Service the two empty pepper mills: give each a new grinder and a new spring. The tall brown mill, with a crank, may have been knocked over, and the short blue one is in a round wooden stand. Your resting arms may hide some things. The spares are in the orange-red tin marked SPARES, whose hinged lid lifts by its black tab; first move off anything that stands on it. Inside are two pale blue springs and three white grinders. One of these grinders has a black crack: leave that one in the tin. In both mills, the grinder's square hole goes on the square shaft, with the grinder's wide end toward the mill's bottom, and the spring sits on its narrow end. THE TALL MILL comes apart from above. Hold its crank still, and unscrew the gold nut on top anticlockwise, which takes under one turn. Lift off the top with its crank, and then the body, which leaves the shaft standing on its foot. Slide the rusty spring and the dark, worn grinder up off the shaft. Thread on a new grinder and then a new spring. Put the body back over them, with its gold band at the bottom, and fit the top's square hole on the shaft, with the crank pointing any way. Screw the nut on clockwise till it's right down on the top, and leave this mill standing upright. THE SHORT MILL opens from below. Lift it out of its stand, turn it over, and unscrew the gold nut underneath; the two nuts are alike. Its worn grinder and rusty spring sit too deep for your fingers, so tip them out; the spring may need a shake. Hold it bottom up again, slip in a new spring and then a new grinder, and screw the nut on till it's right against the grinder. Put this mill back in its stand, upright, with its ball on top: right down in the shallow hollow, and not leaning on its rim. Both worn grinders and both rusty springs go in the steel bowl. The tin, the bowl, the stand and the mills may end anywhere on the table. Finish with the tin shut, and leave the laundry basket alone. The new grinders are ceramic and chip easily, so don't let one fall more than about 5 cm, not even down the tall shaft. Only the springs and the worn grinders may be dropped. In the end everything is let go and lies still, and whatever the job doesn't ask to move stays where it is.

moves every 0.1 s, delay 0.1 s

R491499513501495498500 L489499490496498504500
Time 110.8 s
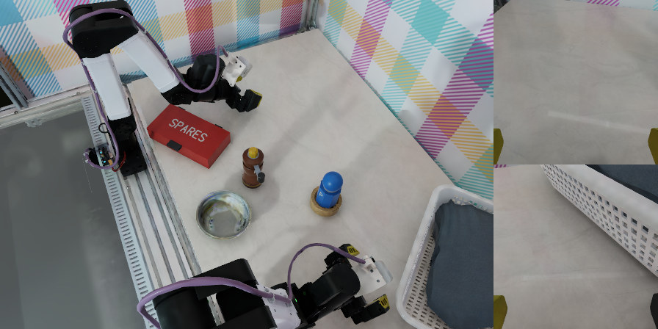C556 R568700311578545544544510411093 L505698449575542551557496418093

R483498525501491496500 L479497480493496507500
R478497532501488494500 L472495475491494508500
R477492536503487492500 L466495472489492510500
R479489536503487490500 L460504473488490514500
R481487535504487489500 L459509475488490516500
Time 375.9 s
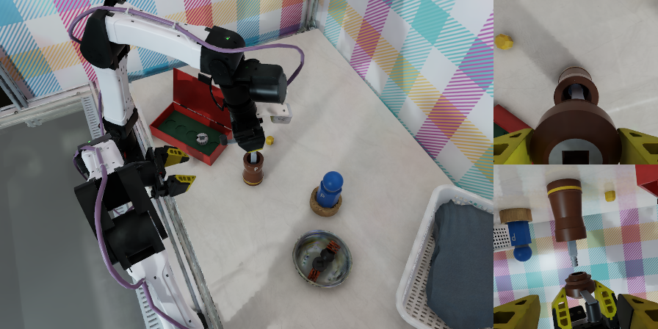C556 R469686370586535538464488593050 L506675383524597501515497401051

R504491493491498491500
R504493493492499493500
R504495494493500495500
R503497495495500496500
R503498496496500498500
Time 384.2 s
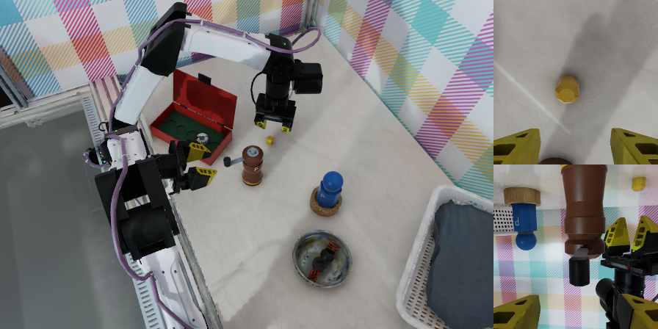C556 R482685373591531528470499595050 L520701411501600503597499476045

L494507506497494500500
L493508505497494501500
L494506505498494501500
L494503504498495501500
L494502503498496501500
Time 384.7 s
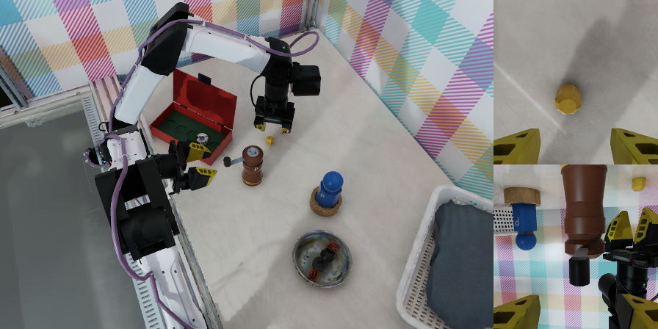C556 R482685373591531528470499595050 L520704412502600502598499479045

L493502503498497501500
L493501503498497501500
L493500503498497501500
L493499503498497501500
L494498503498497501500
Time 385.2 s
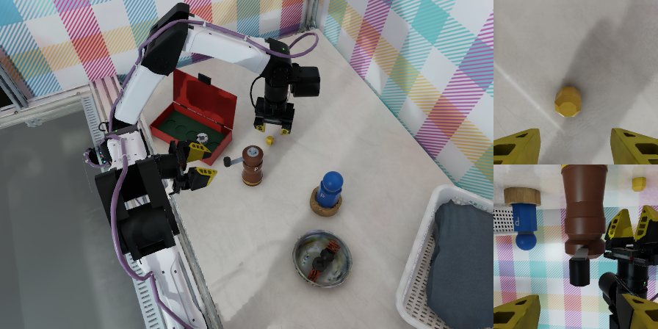C556 R482685372591531528470499595050 L519705412501600502598499480045

L497496502
L498495500
L499495499
L498495499
L498495499
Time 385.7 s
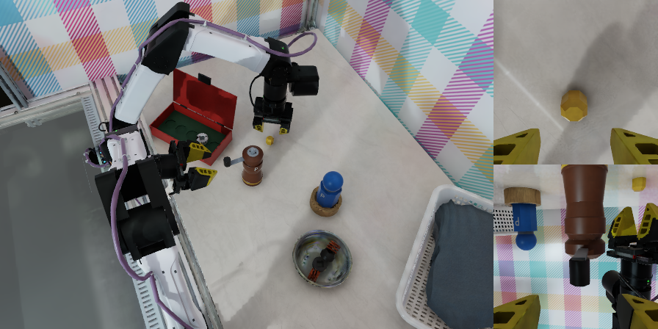C556 R482685372591531528470499595050 L519705413500600500598500482045

L498495500
L499496500
L499498500
hold
hold
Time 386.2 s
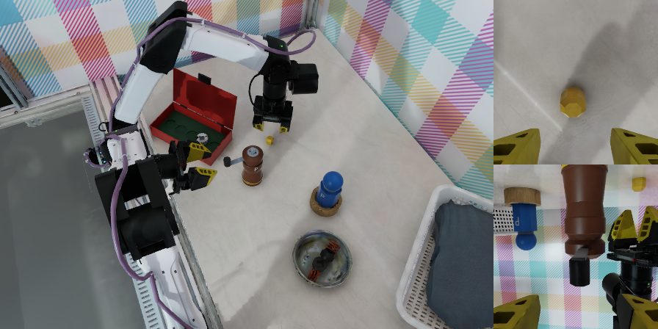C556 R482685372591531528470499595050 L519704413502600500598498483045

hold
hold
hold
hold
hold
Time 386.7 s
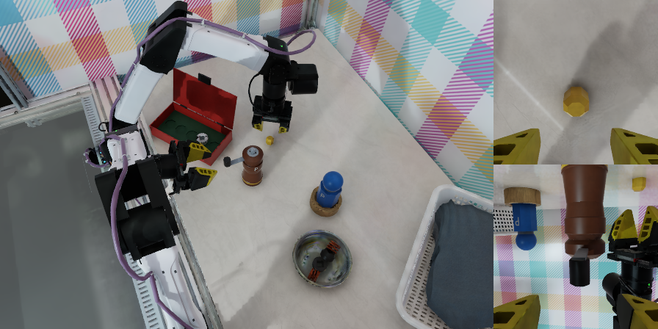C556 R482685372591531528470499595050 L518704413501600500598499483045

R507502503 L501510499
R514503506 L501519499
R513502507 L501520499
R512498509503500501500 L503522499
R508494510505499502500 L507522499
R505492508505499502500 L507520500
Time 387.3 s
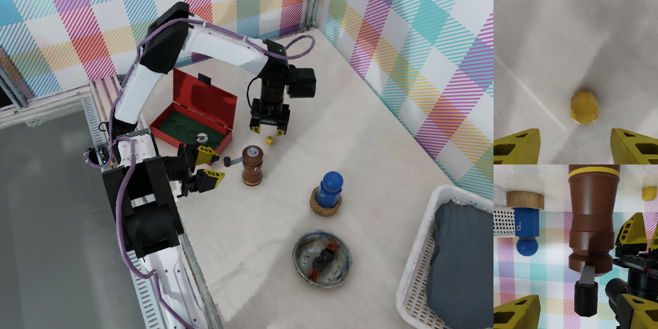C556 R487689373591532526471504596050 L517708413500600500598500483045

R506489507506499501500 L507521500
R505486508507499502500 L506522499
R506486507507499502500 L505524499
R505484507507500502500 L504524499
R505484507507500501500 L504522499
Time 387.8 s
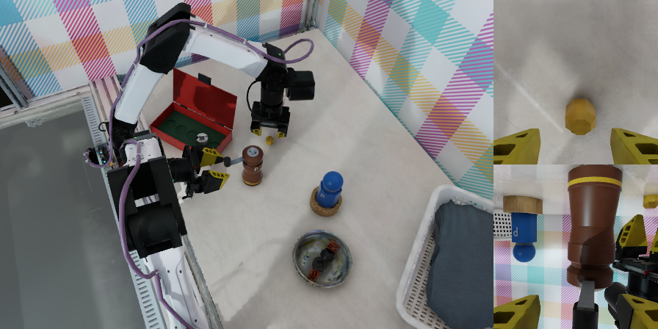C556 R489691374591532526471505595050 L518710413502600500598498483045

R506485507507500501500 L503521499
R507486508507500501500 L502520499
R506485506506500501500 L502520499
R503483506507499501500 L501518499
R500482506507499501500 L500512499
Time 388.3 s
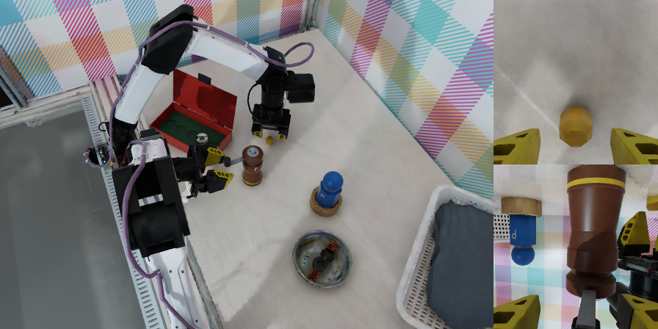C556 R492692375591532526471505596050 L518714413501600500598499483045

R499482505507499501500 L501505500
R499481505507500501500
R499481505507500501500
R499483505507500501500
R500488504505500501500
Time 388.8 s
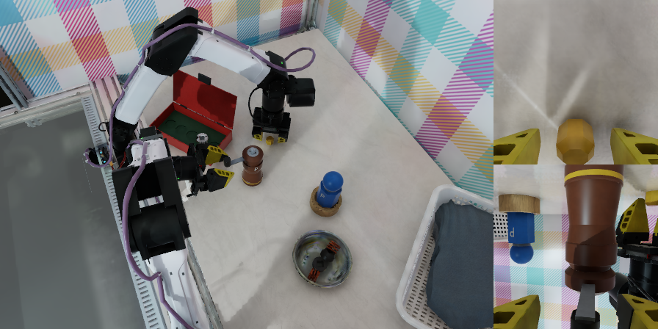C556 R492690375591532527470503596050 L518715413501600500598499483045

R500494504503500501500
R500498503
R500500502
hold
hold
hold
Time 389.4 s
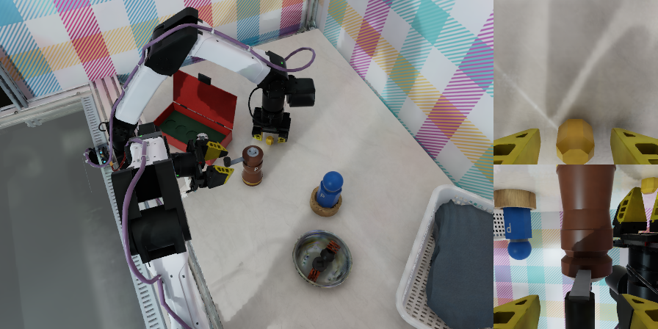C556 R492688376590532528470499595050 L518715413501600500598499483045

hold
hold
hold
R500502500500500500461
R500501500500500500461
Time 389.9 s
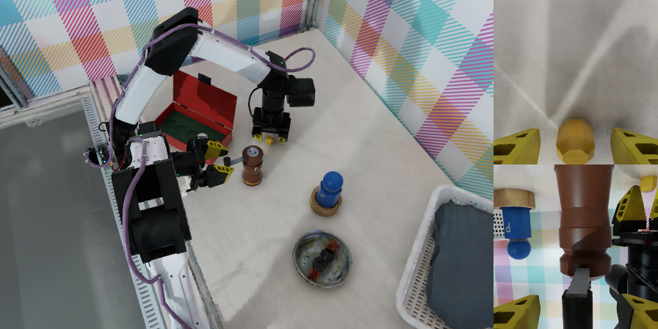C556 R492687376590532528470499596031 L518715413501600500598499483045

R500501500500500500480
R500501500500500500494
R500502500500500500494
R500501500500500500494
R500501500500500500504
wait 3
L499499500500499500471
L499499500500499500471
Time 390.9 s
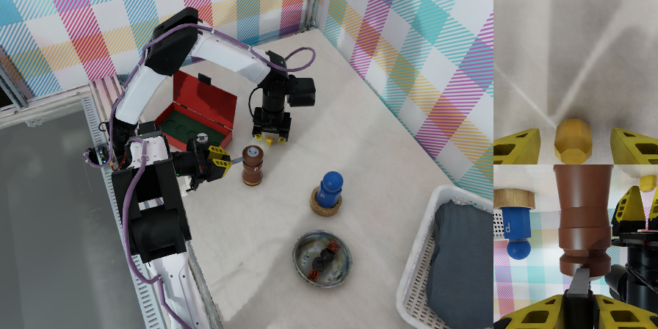C556 R492687376590532529470498596017 L519715413501600500598499483031

L499499500500500500485
L499499500500500500494
L499499500500500500494
L499499500500500500494
L499485499500500500505
L498471499
L497449496500497500500
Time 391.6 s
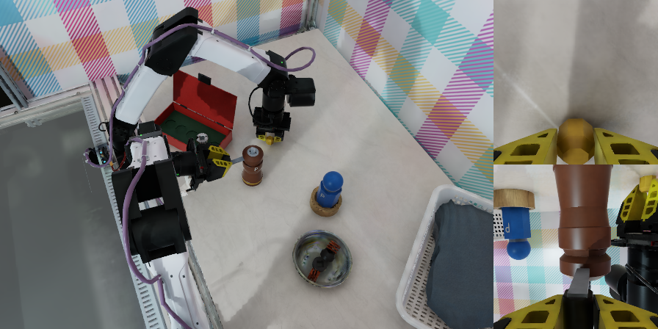C556 R492687376590532529470498596017 L518714413500600500599500483022

L497433494500494498500
L492422487500491498500
L486415480500490497500
L479417469500490497500
L474422463499490498500
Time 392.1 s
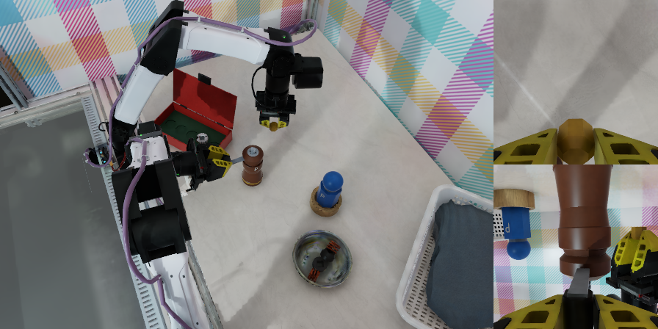C556 R492687376590532529470498596018 L519694409502600500600498491022

L470440460499490498500
L471454461498490497500
L471465463498490496500
L479474476498491496500
L481486479499490498500
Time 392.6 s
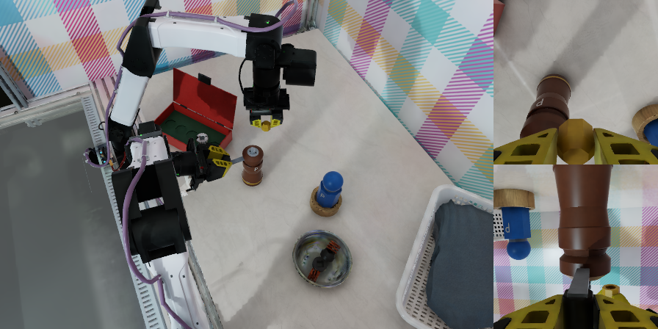C556 R492687376590532529470498596018 L512676393505600499600495500022

L484495481499489499500
L484499481499489500500
L487496480499491498500
L491493483499492496500
L494491488498493495500
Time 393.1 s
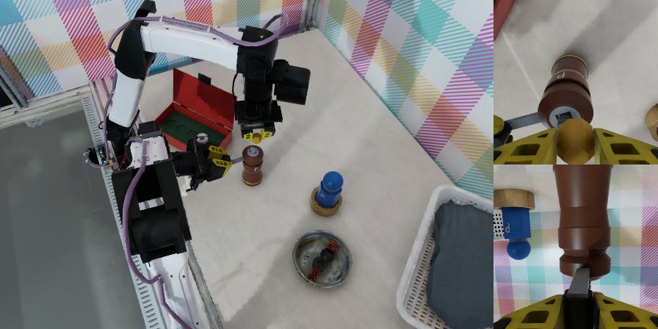C556 R492687376590532529470498596018 L507678385500600500599500510022

L497492492498495495500
L499494495498496494500
L500496496498497494500
L500497496498498494500
L501496495498499493500
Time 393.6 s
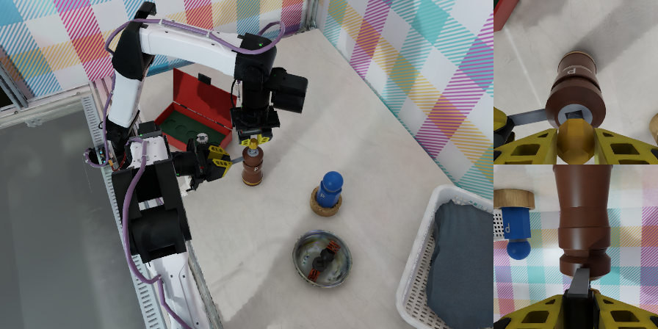C556 R492687376590532529470498596018 L505681384498600501599502517022

L502493496498500493500
L502492496498500493500
L502491496499501494500
L501491496499501494500
L501491497499501494500
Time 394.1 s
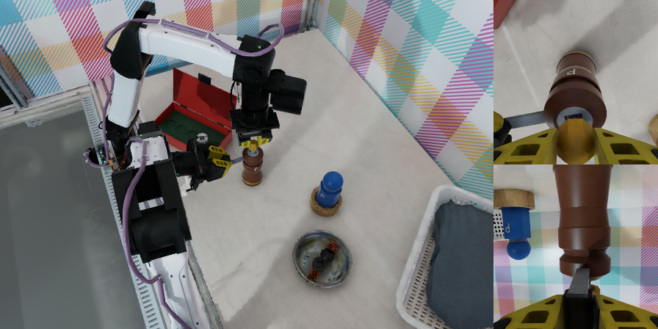C556 R492687376590532529470498596018 L505682383499600500598501518022

L501491497498501494500
L501491497499500495500
L502493499499500496500
L501496499
hold
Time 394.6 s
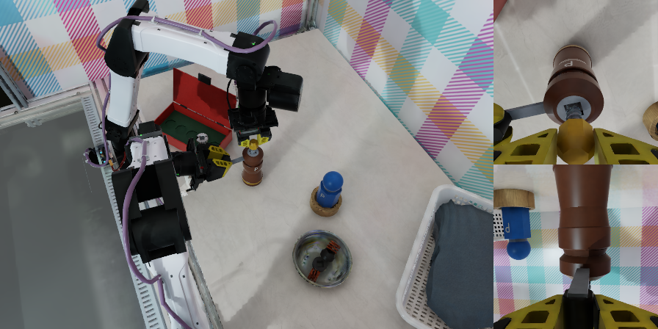C556 R492687376590532529470498596018 L506679382505600499598496517022

hold
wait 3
L499503500
L499506501500500502500
L499505500
L500503500
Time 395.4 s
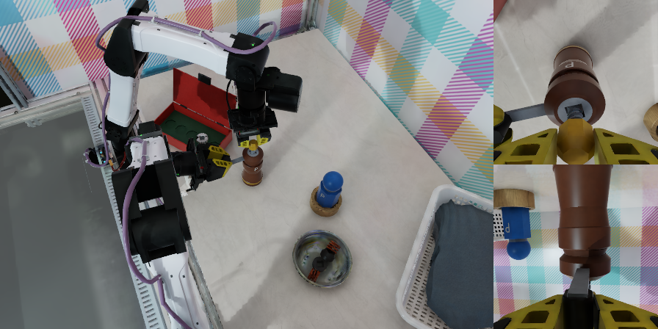C556 R492687376590532529470498596017 L505680382504600499598496517022

L501502500
L501502501
L501502501
L501503501
L501502501
L501502501
L501502501
L501502501
L501502500
L500502500
hold
L501504500
L501506500501500502500
L501508500
L501510500501500503500
L501510500501500503500
L501510499501500504500
L500508499
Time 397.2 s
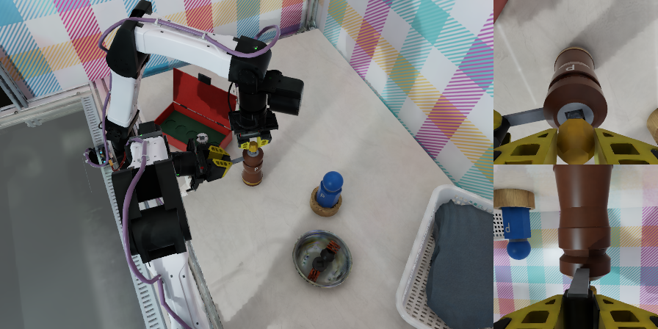C556 R492687376590532529470498596017 L505682382502600500599498517022

L500505499
L499503500
L500502500
L500502501
hold
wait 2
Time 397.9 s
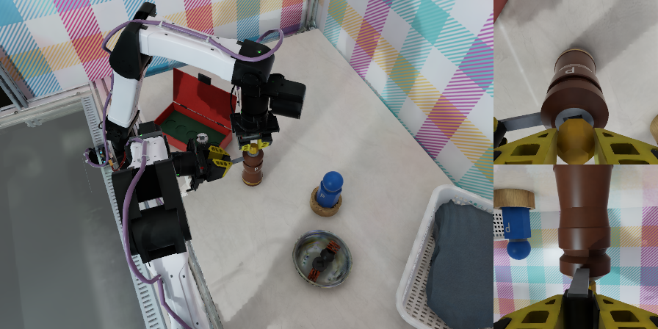C556 R492687376590532529470498596017 L506684382500600500599500517022

hold
hold
hold
L499500500500524500500
L499501500500547500500
L499501500500566500500
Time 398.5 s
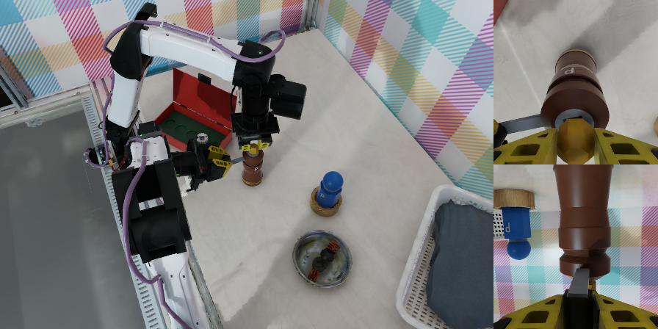C556 R492687376590532529470498596017 L505684382500600500600500502022

L499501500500576500500
L499502500500582500500
L500502500500584500500
L500502500500585500500
L499502500500586500500
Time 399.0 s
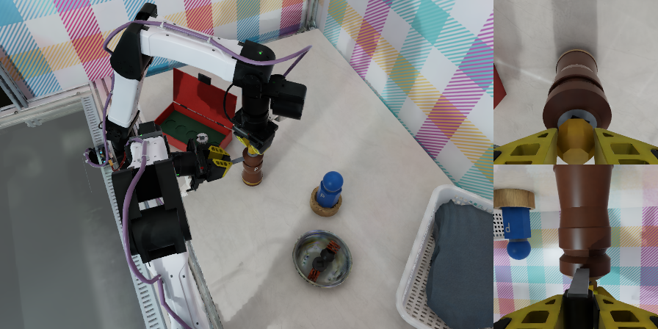C556 R492687376590532529470498596017 L505684382500600500570500428022

L499502500500587500500
L499502500501587500500
L498502501501587500500
L498501501501587500500
L498501501501587500500
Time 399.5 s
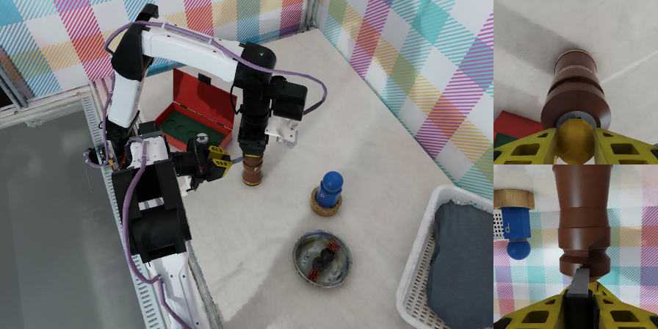C556 R492687376590532529470498596017 L506684382499600499476499403022

L498502502501587500500
L498502502501587500500
L498502502501587499500
L498502502501587499500
L498502503501587499500
